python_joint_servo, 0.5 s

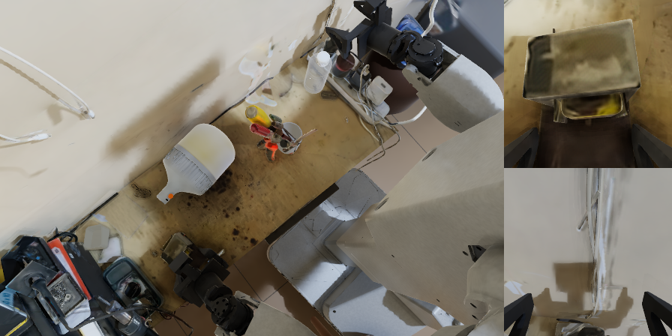R joints 30 -3 -3 125 -4 -27 0, 452 -249 178, 93 -1 -36, -2 -100 0, 89. L joints -38 1 22 -115 -1 35 19, 313 391 13, 67 5 -74, 5 -100 -3, 76. Camera 241 255 970, 14 -14 -98, -70 -71 0
right.servo_j([0.522, -0.060, -0.046, 2.185, -0.076, -0.464, -0.008])
right.gripper.move(0.089)
left.servo_j([-0.671, 0.016, 0.378, -2.015, -0.022, 0.608, 0.328])
left.gripper.move(0.076)

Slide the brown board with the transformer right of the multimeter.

right.gripper.move(0.090)
left.servo_j([-0.690, 0.021, 0.376, -2.029, -0.012, 0.608, 0.329])
left.gripper.move(0.065)
